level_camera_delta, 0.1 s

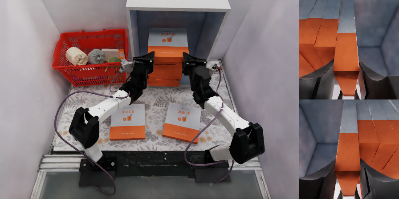R 180 605 618, 1 -1 100, 0 100 1, 36. L 9 606 626, 8 -1 100, 0 -100 -1, 36. Camera 962, 0 86 52, 100 0 0

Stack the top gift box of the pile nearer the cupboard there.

R500499500500499500542 L499499499500499500541
